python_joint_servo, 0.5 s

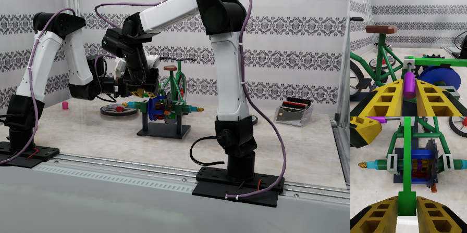R joints 71 99 78 -53 35 62, 213 14 147, 62 3 -79, 6 -100 1, 21. L joints -10 118 44 81 77 -6, 348 79 140, 6 -100 1, -100 -6 1, 12. Camera -865 -412 398, 92 29 -27, 30 -95 1
right.servo_j([1.242, 1.722, 1.364, -0.919, 0.603, 1.083])
right.gripper.move(0.021)
left.servo_j([-0.174, 2.068, 0.776, 1.405, 1.344, -0.107])
left.gripper.move(0.012)

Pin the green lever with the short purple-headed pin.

right.servo_j([1.223, 1.727, 1.387, -0.931, 0.573, 1.071])
right.gripper.move(0.000)
left.servo_j([-0.177, 2.057, 0.776, 1.397, 1.343, -0.104])
left.gripper.move(0.008)
